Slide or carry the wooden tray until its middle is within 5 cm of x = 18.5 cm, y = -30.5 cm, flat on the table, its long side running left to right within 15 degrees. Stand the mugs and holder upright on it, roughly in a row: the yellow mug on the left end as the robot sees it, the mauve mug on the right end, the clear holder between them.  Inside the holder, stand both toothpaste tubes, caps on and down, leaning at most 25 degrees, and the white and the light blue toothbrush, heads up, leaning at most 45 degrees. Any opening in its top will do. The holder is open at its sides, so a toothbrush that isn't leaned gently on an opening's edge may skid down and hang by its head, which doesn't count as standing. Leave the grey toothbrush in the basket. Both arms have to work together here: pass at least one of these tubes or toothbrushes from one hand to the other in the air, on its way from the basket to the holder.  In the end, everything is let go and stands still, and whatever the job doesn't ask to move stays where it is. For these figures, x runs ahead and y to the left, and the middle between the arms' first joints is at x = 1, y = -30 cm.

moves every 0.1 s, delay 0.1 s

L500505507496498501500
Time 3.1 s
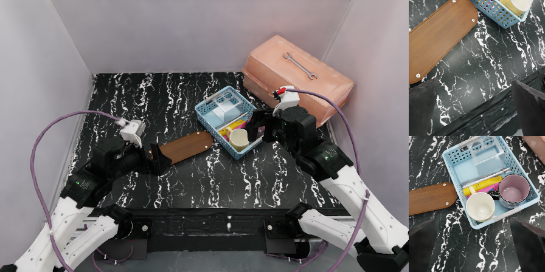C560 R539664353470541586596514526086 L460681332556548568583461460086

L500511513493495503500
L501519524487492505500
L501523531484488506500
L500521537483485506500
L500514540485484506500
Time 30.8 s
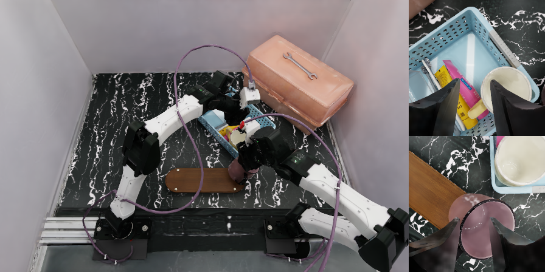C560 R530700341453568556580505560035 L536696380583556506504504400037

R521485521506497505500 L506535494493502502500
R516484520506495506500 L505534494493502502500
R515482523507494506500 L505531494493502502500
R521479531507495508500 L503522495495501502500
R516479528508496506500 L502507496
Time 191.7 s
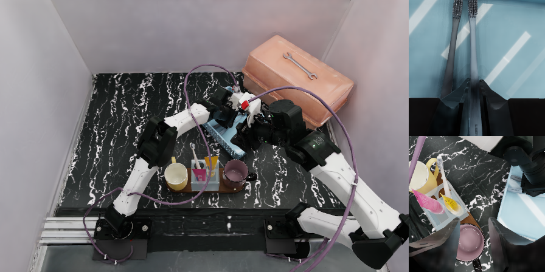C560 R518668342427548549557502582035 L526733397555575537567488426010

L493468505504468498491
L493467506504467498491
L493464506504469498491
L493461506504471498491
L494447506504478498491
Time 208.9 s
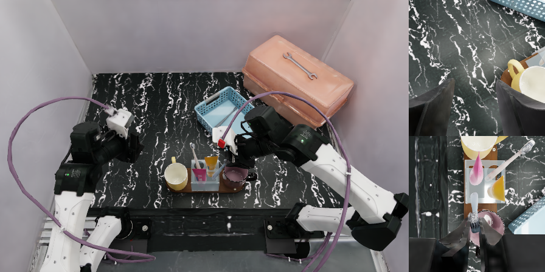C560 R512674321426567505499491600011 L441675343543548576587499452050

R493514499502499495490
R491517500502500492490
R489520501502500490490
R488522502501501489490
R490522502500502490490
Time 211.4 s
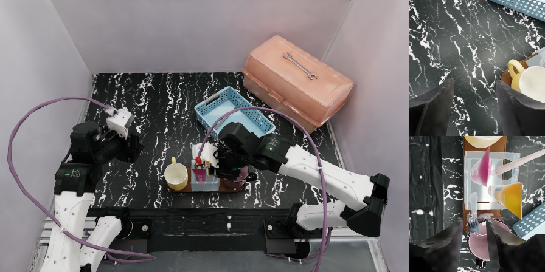C560 R506690320439579507497489599029 L441675343543548577587499452050

hold
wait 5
R500498500
hold
hold
hold
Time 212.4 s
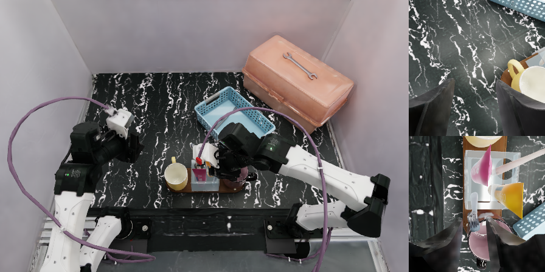C560 R506690320439579507497489599029 L441675343543548577587499452050

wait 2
R503495499
R506491499
R509487498
R512483497
R517476497
R521469497
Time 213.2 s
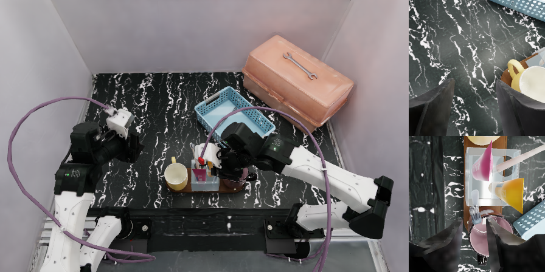C560 R508688319438578507497489599029 L441675343543548577587499452050

R528465501499501504520
R534464505498504508520
R537468510496507513515
R535469511495507517500
R530471511495506520500
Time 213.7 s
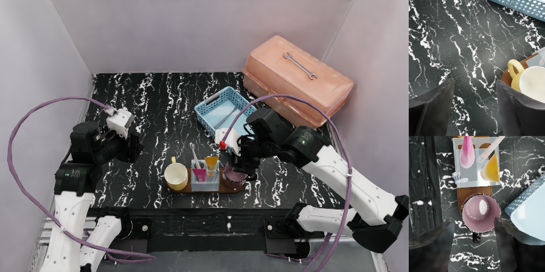C560 R519676324432572514508488599048 L441675343543548577587499452050

R527473510494505521500
R522476507494503520500
R519479505493502520500
R512484500494499516500
R506487496495497513500
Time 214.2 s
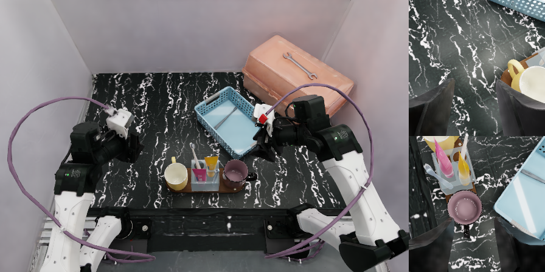C560 R532667333420554526527495596048 L441675343543548577587499452050

R499491492496495509500
R496494490496495506500
R496496492497496504500
R498498493497497502500
R499498494497497501500
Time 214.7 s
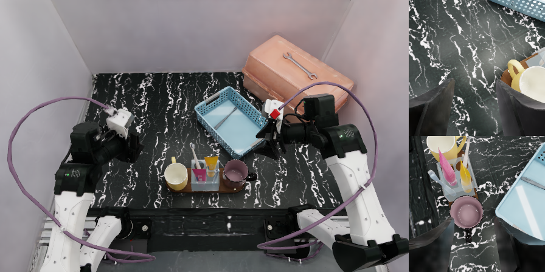C560 R533664333415547524526498596048 L441675343543548577587499452050

R499499495497498501500
R499499496497498501500
R499498498
R499497500
R500497500
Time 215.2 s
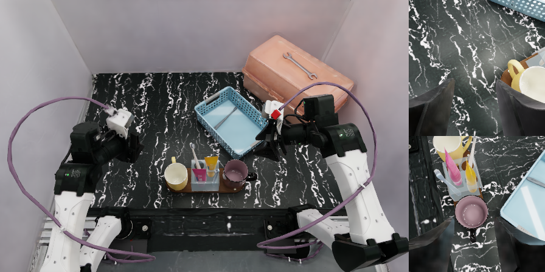C560 R533664331414547521524501597048 L441675343543548577587499452050

hold
hold
hold
hold
hold
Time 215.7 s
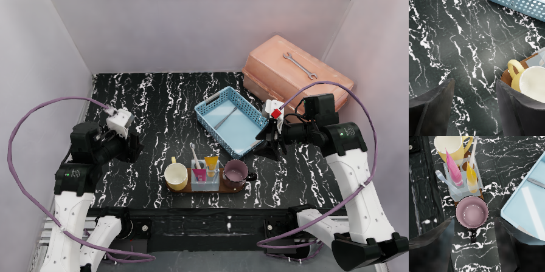C560 R533664331414547521524501597048 L441675343543548577587499452050

hold
hold
hold
hold
hold
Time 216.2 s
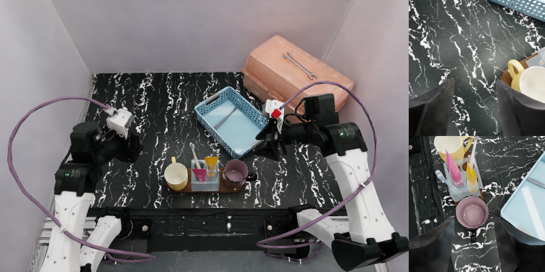C560 R533664331414547521524501597048 L441675343543548577587499452050

hold
hold
hold
hold
hold
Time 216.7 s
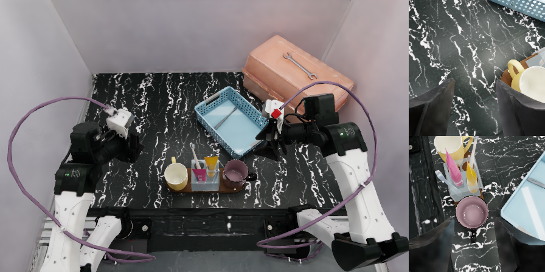C560 R533664331414547521524501597048 L441675343543548577587499452050

done
